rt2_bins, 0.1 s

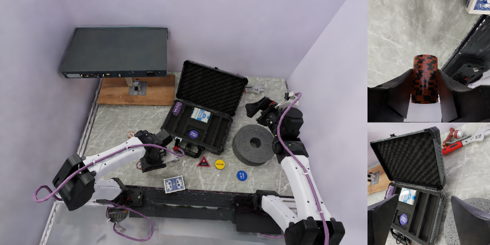R 356 -259 261, 93 16 -33, -2 -88 -48, 87. L 130 198 81, -5 0 -100, -95 -31 4, 40. Camera -86 30 956, 46 1 -89, 6 -100 2

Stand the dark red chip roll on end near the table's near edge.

0 128 128 128 128 128 128 0 127 127 126 141 133 130 181
